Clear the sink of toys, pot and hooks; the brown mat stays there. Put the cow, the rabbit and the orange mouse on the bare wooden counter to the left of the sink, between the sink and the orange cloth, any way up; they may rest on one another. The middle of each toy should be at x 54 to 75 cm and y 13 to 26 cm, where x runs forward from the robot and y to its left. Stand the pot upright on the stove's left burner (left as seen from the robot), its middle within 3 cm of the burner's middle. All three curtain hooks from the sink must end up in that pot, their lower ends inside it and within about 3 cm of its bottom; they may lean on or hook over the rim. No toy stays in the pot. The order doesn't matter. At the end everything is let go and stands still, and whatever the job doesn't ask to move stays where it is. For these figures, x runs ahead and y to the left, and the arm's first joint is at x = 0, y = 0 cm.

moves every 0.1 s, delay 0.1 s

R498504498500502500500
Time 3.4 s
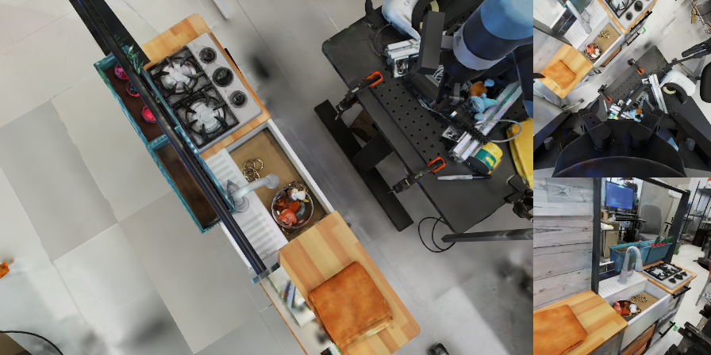C582 R584705323501600501516498599085

R496509495500504500500
R490522488499510499495
R487531483498515498495
R481546476498522497490
R478553472498525497494
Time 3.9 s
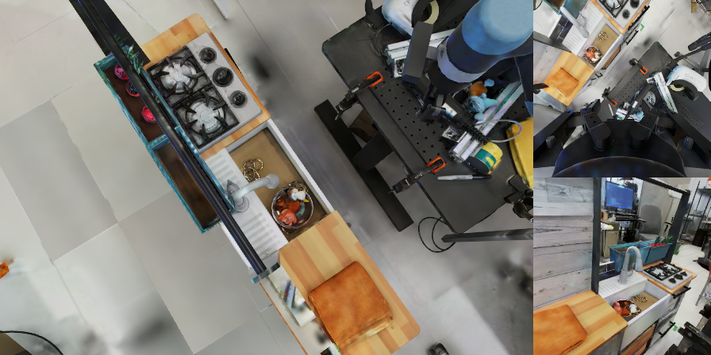C582 R579713318502600500529500596080

R474560468498528497489
R474560467497528498493
R475561467497529497488
R476560468497528497493
R476560468497528497488
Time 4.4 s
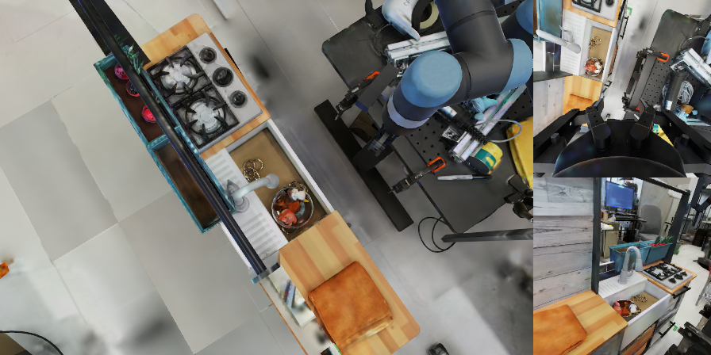C582 R567738304503600494567502574065

R475560467497528497494
R475561467497529497489
R475561468497529497494
R475561469498529497488
R475560469497529497494
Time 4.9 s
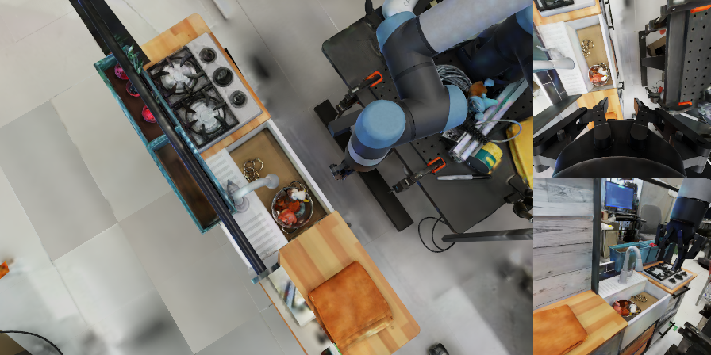C582 R554765290503599488593502537051

R475561470497529497488
R476562472497528497494
R477565476498528497493
R477566479497529497500
R478567485497529497500
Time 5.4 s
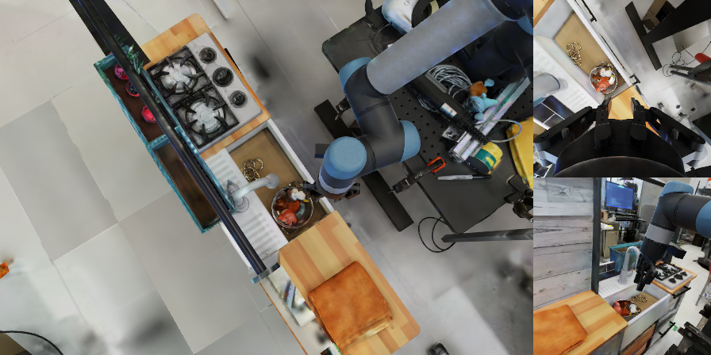C582 R542793277500599483600499492038

R478566489497529497500
R477558493498522498500
R475550494499516498500
R471541495499507499500
R469537495500503499500
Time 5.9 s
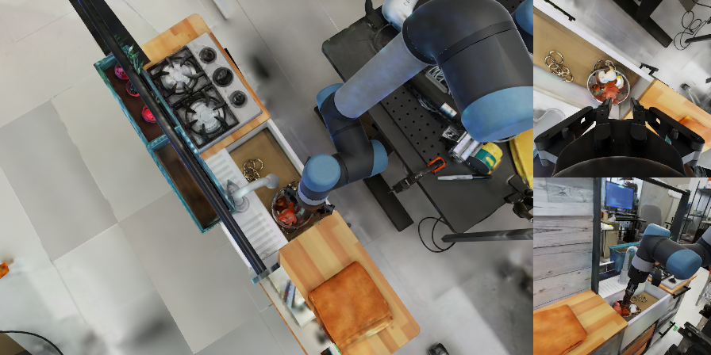C582 R531819272496598480590495458038

R475526498
R483518499
R494508501
R498505500
R502502501
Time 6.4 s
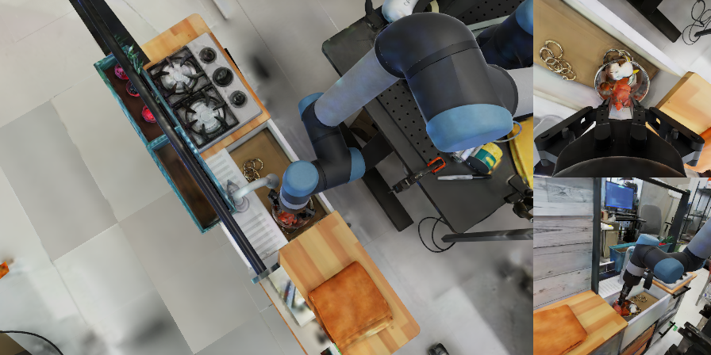C582 R522828271496598480590495457038

R502502501
R502502501
R502501501
R502501501
R502501501
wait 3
R500506499
R499511498
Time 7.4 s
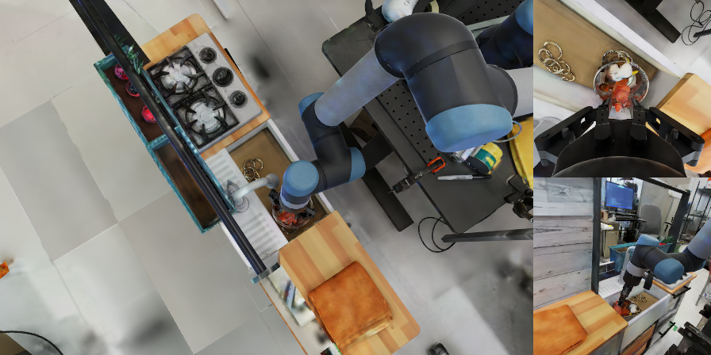C582 R522828271496598480590495456038

R498519496
R498522495
R499522494
R499518495
R499510496
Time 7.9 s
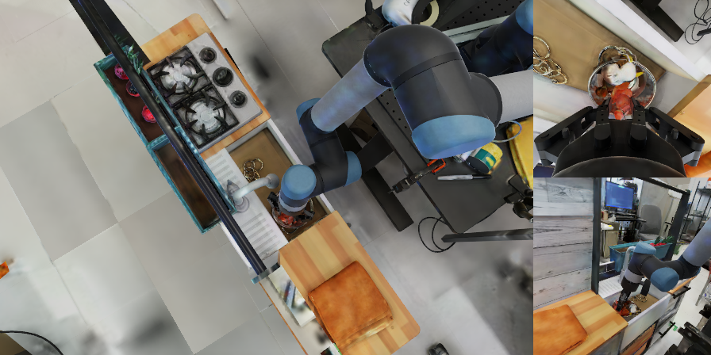C582 R522837270497598480590494456038

R499504497
R500500498500500500463
R500500498500500500463
R500500499500500500463
R500500499500500500478
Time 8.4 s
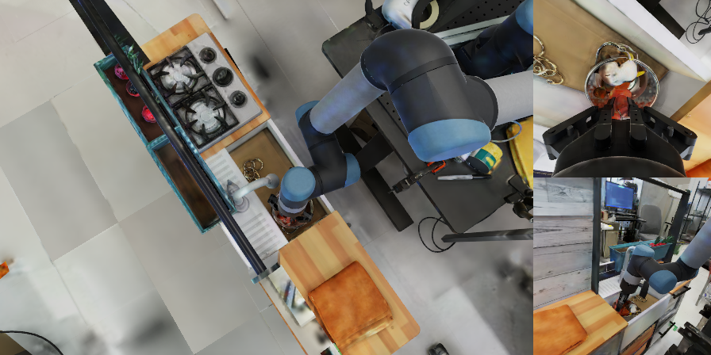C582 R521838269497598480590494456021

R500500500500500500481
R500500500500500500481
R500500500500500500481
hold
R500496500
R500491501
R500481501
R500473501
R499474501
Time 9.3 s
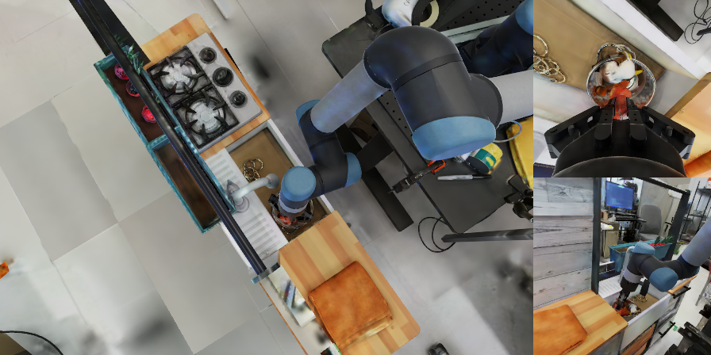C582 R522835269497598480590494456019

R499480501
R499490501
R500494501
R500497501
R499497501
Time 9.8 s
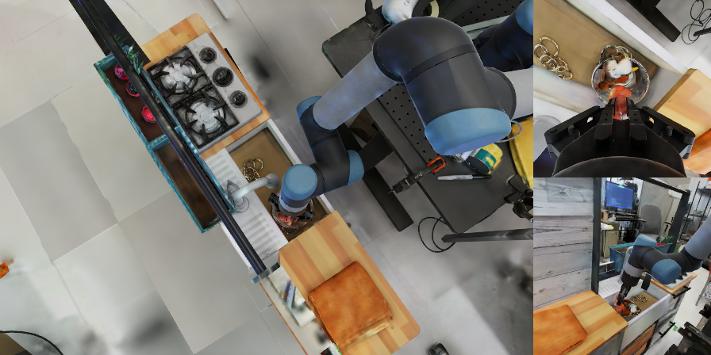C582 R522829269497598480590494456019

R499497501
R499497501
R499498501
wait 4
R501494498
R502487496
R506470490
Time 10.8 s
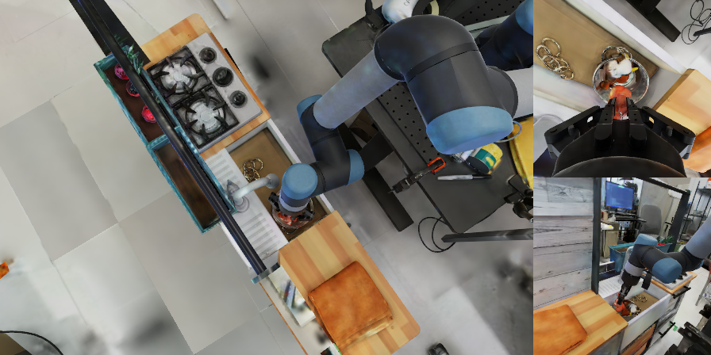C582 R521827269497598480590494456019

R509459486
R511455475500502500490
R510460468500504500490
R508473454500517500490
R506483445500528500490
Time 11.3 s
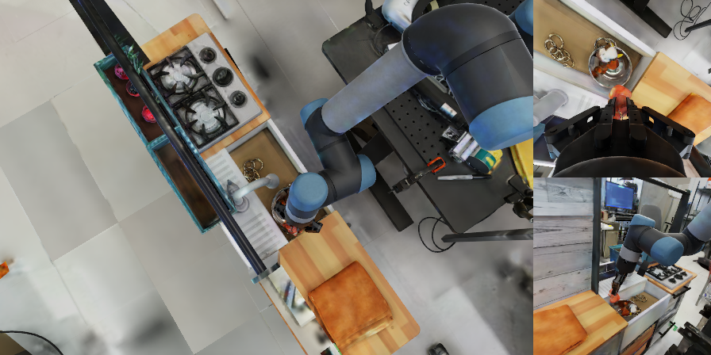C582 R525810260496598480588494452019

R504497436500535500490
R504504434500534500490
R504509445500528500490
R505510456501524500490
R507513476501513500490
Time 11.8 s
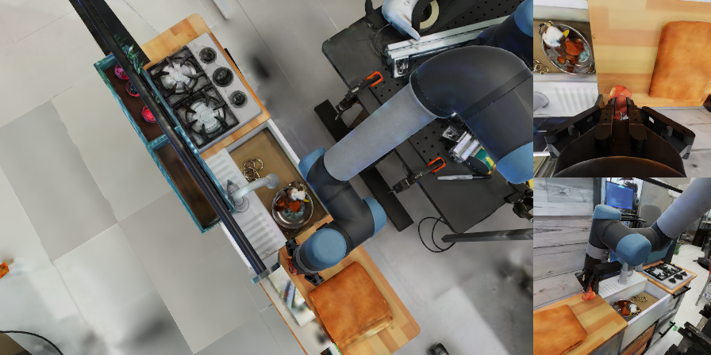C582 R526808234486598484555494417019

R508515485501506499490
R506512496500500499521
R504508497500499499521
R502504499500499500521
R503504500501500500514
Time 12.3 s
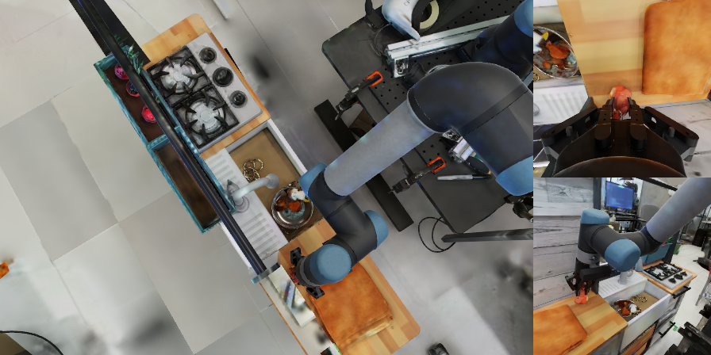C582 R528811228485598485548494413032

R502504500
R503504500
R502503500
R501502500
hold
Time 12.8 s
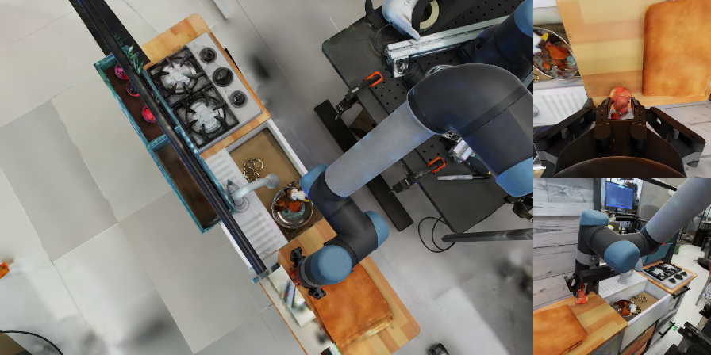C582 R528812228485598486548495413040

hold
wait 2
R505496503
R509493506
R512490518500503499500
R512490526501505498500
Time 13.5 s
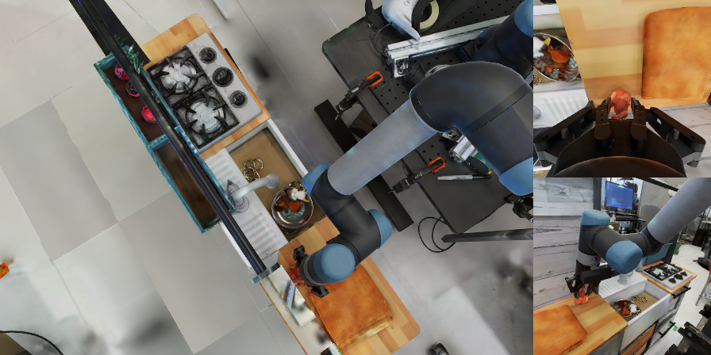C582 R531812230486598487548495412040

R505497543503512496500
R496504553505517495500
R489510566507522494500
R488512570508523493500
R488514572508523493505
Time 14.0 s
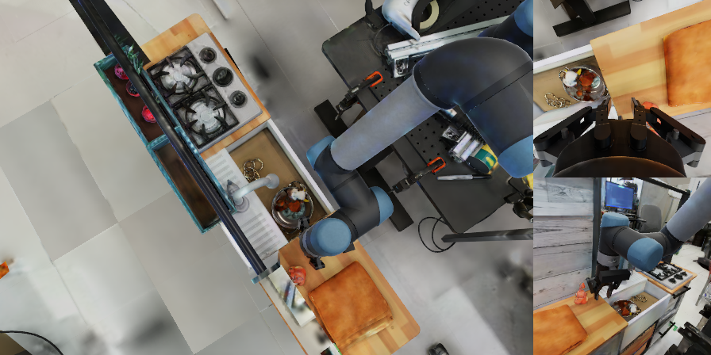C582 R531814252491600496527499404040

R488514571507523493505
R490516562505518495505
R491517554504512497500
R494515536502505499500
R496512525
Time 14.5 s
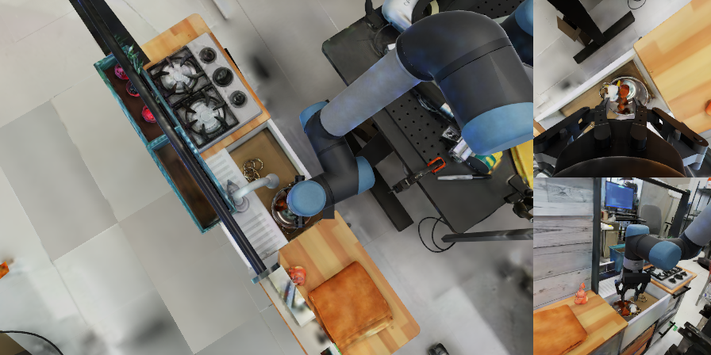C582 R527821280500600507500507400045

R498506511
R499503506
hold
hold
hold
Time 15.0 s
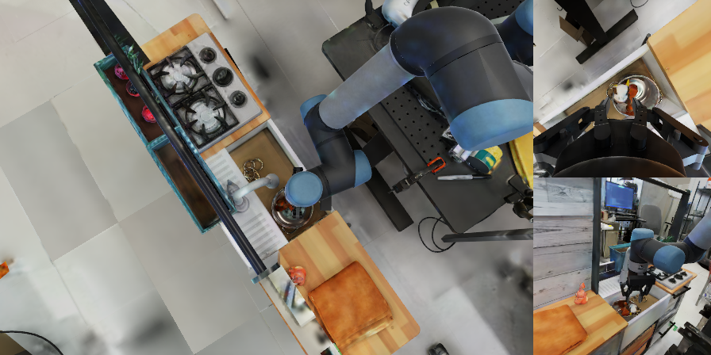C582 R526824284500600507499507400045

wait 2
R500506500
R500511501
R499519501
R498521502
R498516496
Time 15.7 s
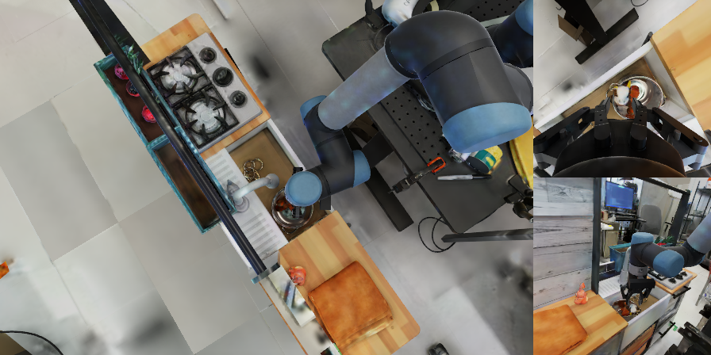C582 R526828285500600507499507400045

R499509491
R499502486
R499502485
R499505488
R500510492
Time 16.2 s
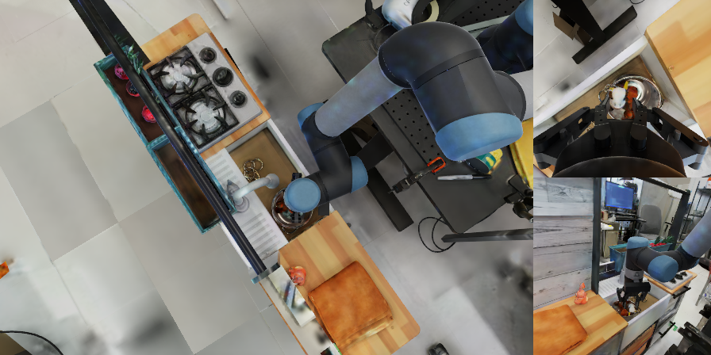C582 R526832281500600507499507400045

R500512495
R500511496
R500507496
R501504498
R501501498500500500460
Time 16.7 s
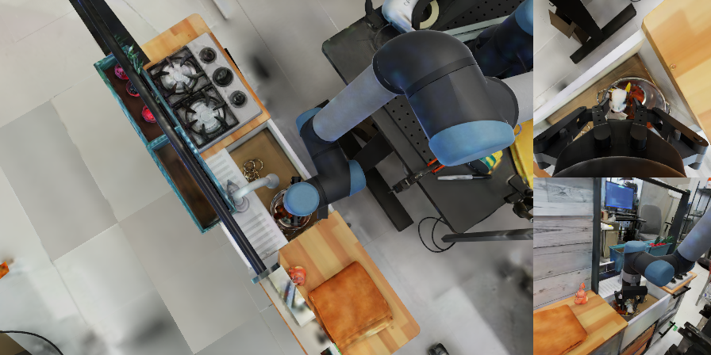C582 R526836279500600507499507400045

R500501498500500500460
R500501498500500500460
R501501498500499500470
R501501498500499500473
R501501498500500500473
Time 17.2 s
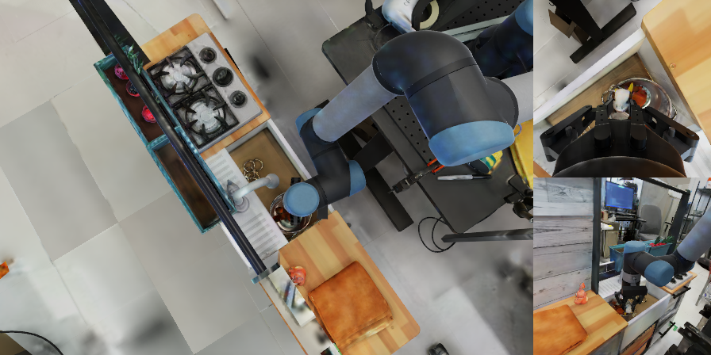C582 R525836279500600507499507400027

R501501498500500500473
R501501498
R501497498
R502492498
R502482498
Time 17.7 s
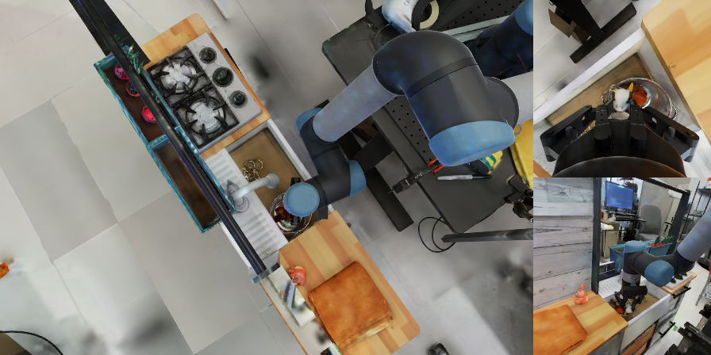C582 R526835279500600507499507400027

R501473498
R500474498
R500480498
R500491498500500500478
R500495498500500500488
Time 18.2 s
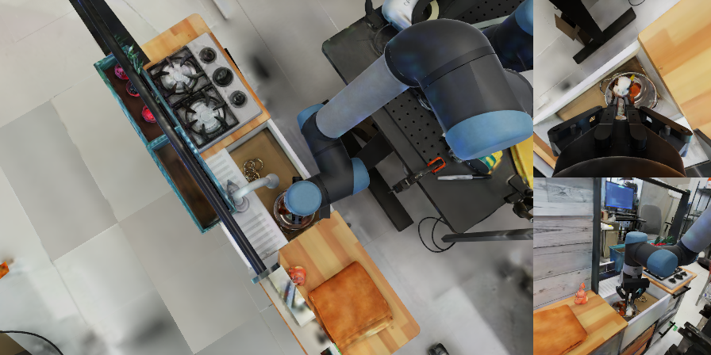C582 R526827279500600508499508400008

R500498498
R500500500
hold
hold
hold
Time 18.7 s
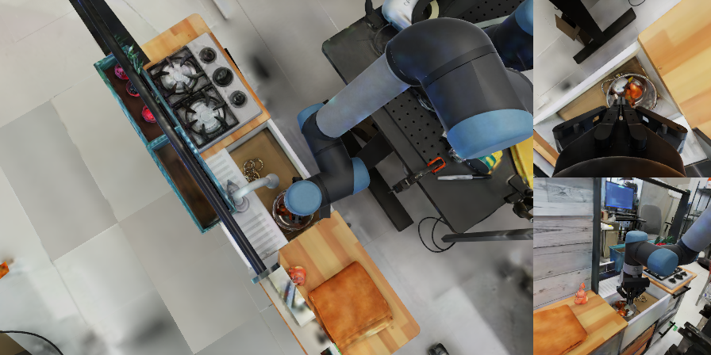C582 R526826279500600508499508400002

hold
hold
R497501497499499502514
R493501494498499504508
R489503490497498507523
R487504488496498508512
